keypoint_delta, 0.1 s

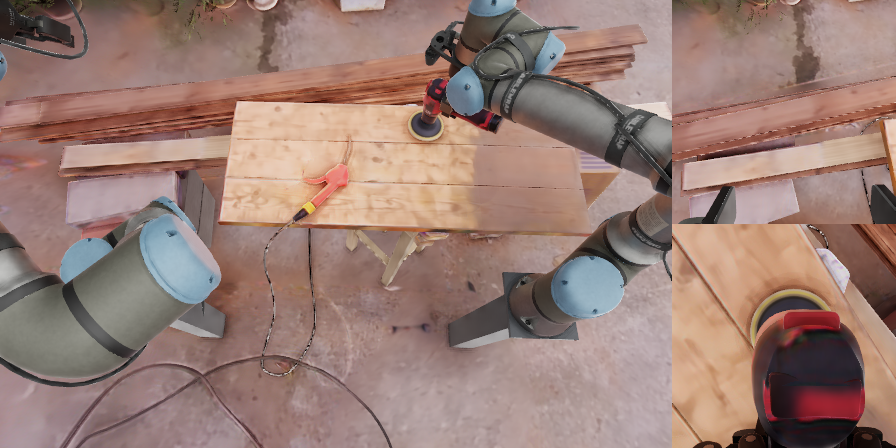R 289 848 646, 0 100 1, 57 0 82, 42. L -536 593 598, 3 87 49, 100 0 -6, 88. Camera 1714, 0 93 36, 100 0 0

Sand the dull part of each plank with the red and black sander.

R450502477523499533481500463
